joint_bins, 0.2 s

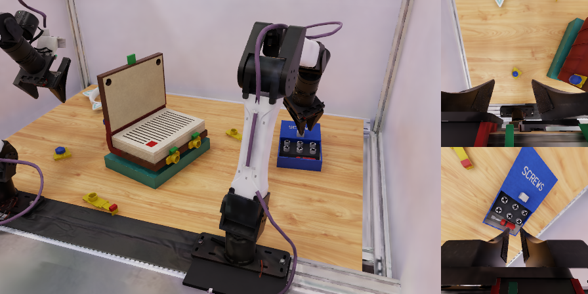R joints -10 106 84 -42 -13 -51, 424 -373 109, 45 14 -88, 65 -73 21, 25. L joints 7 62 60 -52 4 6, 257 327 186, 58 -1 -82, -1 -100 0, 89. Camera -556 -440 623, 81 26 -52, 30 -95 0

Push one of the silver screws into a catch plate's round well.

133 143 150 106 138 109 70 128 128 128 128 128 128 255
